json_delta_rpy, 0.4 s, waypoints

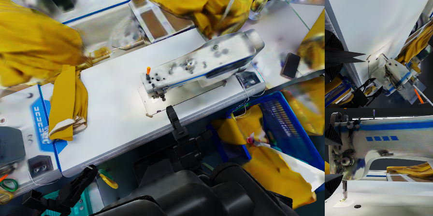R 301 -190 124, 100 0 0, 0 0 -100, 50. L 190 222 84, 45 -87 -22, -57 -47 68, 20. Camera 204 -117 699, 19 -8 -98, -40 -92 0

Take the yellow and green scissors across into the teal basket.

{"right": {"position": {"x": -0.2, "y": 0.3, "z": -0.4}, "rotation": {"roll": -0.6, "pitch": 0.1, "yaw": 0.4}}, "left": {"position": {"x": -111.1, "y": 212.3, "z": -62.5}, "rotation": {"roll": 21.8, "pitch": 19.0, "yaw": 10.8}, "grip": 0.00}}
